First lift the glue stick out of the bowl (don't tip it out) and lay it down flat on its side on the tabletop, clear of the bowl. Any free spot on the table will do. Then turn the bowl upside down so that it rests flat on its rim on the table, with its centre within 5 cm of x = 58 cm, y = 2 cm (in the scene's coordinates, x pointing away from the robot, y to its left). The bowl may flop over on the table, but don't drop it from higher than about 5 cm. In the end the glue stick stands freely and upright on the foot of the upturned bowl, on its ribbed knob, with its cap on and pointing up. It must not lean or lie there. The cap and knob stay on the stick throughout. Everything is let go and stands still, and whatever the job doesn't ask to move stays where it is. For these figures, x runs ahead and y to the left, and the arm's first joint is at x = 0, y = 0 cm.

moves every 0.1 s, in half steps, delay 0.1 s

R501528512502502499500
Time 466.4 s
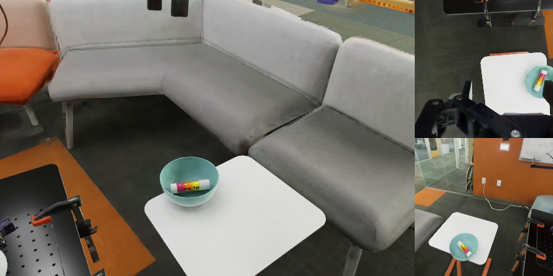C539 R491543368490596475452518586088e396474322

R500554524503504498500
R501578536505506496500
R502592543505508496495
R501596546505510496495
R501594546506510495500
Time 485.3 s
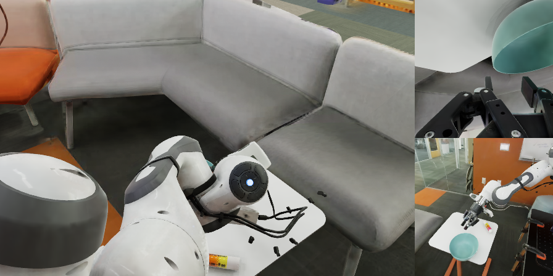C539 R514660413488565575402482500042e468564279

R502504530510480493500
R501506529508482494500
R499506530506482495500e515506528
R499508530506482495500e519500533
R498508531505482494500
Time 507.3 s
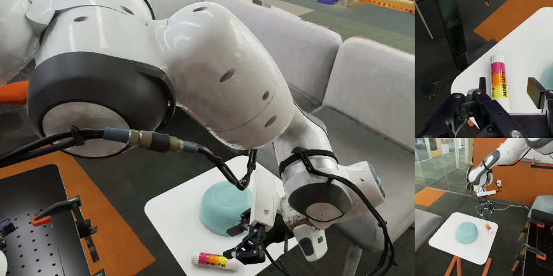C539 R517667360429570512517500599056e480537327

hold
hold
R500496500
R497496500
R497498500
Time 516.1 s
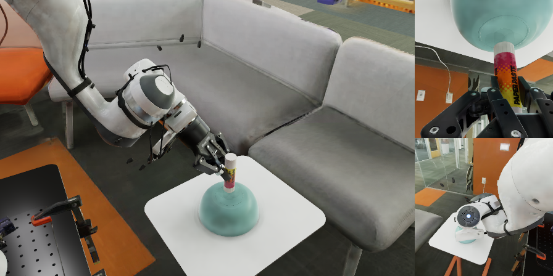C539 R522652402564571470542500591028e403528400

R500506500
R498504501
R497504500
R498504501
R498504501
hold
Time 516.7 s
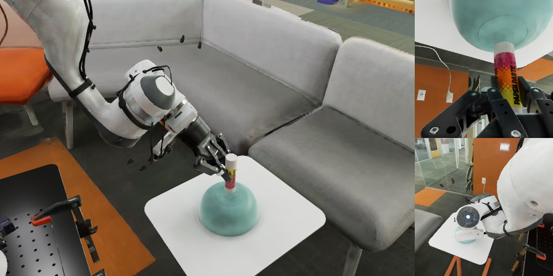C539 R522653402564571470542500591028e403529401

hold
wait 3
R497506500
R498512497
R498518497
R500520497
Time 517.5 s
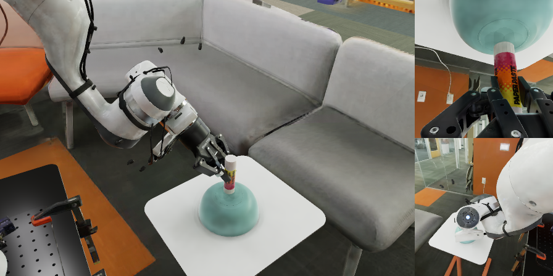C539 R521654402563571470542501591028e404529401

R503520498
R506522498
R507522500
R507516500
R507512503
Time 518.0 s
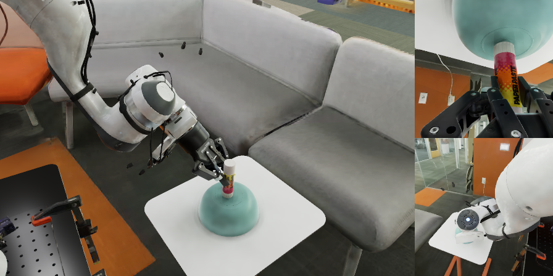C539 R521657401563572469543501590028e404531401

R507506503
R507504503
R506504501
R506504501
R506504501
R504504502
R504502502
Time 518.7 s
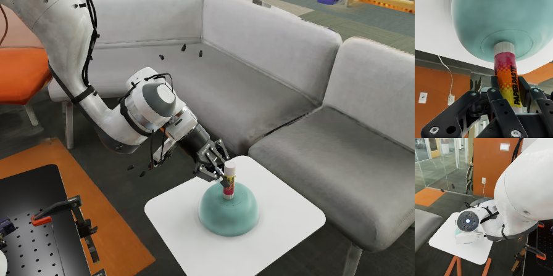C539 R521658401563571469543501590028e404532402

hold
hold
hold
hold
R500500500499498498527
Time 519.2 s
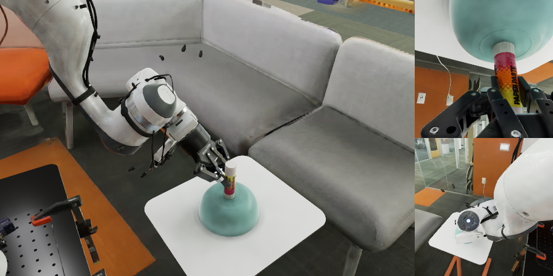C539 R522658402563571470542500591028e404533402

R499500498499500498527
R497500500499500498527
R497498500499500498520
R497496502500500500511
R497494502
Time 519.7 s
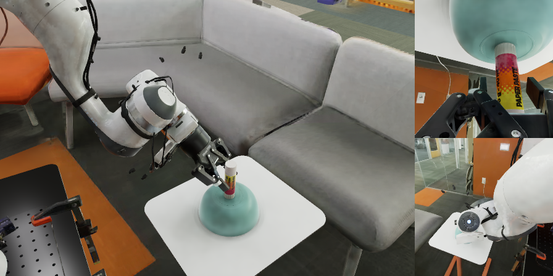C539 R522659402564571470542500591056e404534402

R498494501
R499494498
R499494498
R499494498
R499496498
R496498498
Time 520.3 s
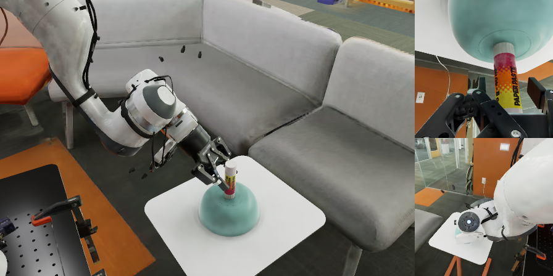C539 R522658402564571471542500591056e402532402

R496498498
R465464513498500501506
R435430527498500501507
R405402536498500501512
R386386537498502504507
R408416519499504506505
R440452499497504507500
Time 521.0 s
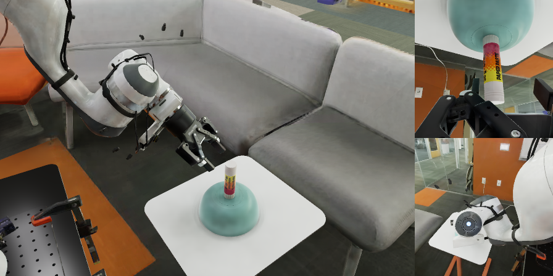C539 R508642411566570472540498591070e392523398

R473482483497504507500
R496496478496502505500
R503498483
R504498492
R503498498
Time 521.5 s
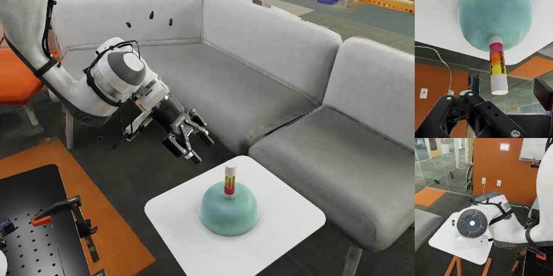C539 R506641409565570471542499591070e388517395

hold
hold
hold
hold
hold
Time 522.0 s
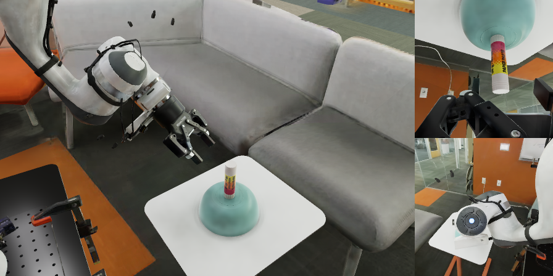C539 R506641408564571471541500591070e389517395

hold
hold
hold
hold
hold
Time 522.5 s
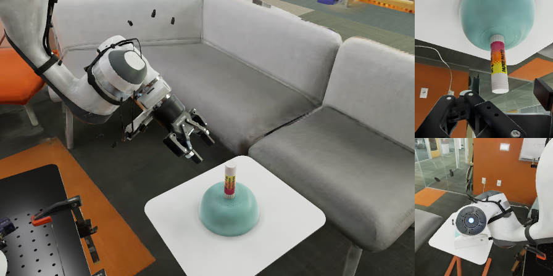C539 R506641409564571471541500591070e389516394

hold
hold
hold
hold
hold
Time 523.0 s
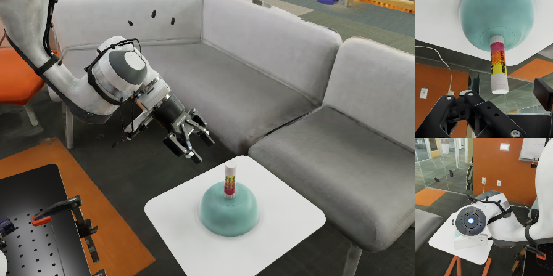C539 R506641409564571471541501591070e389516394

hold
hold
hold
hold
hold
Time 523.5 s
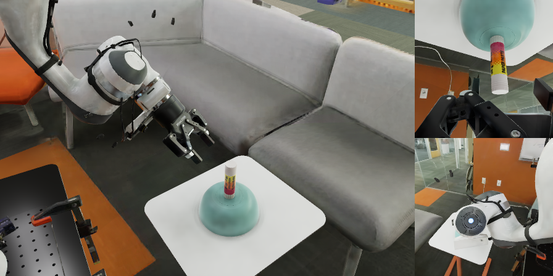C539 R506641409564571471541501591070e389516394

done
